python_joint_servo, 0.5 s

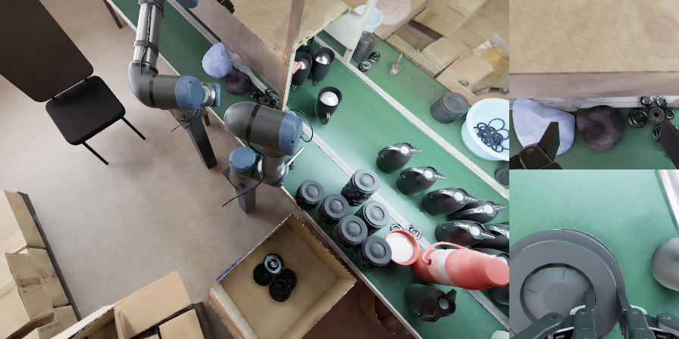R joints -61 -87 -160 -23 90 46, 264 -251 67, 0 0 -100, -30 -95 0, 21. L joints -46 -54 -111 -85 69 40, 377 304 516, 48 -3 -88, -1 -100 3, 87. Camera -242 -622 1361, 23 27 -94, 76 -65 0
right.servo_j([-1.057, -1.513, -2.793, -0.406, 1.572, 0.809])
right.gripper.move(0.021)
left.servo_j([-0.799, -0.941, -1.931, -1.485, 1.211, 0.697])
left.gripper.move(0.087)

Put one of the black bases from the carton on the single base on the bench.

right.servo_j([-1.057, -1.545, -2.800, -0.368, 1.572, 0.809])
right.gripper.move(0.000)
left.gripper.move(0.088)
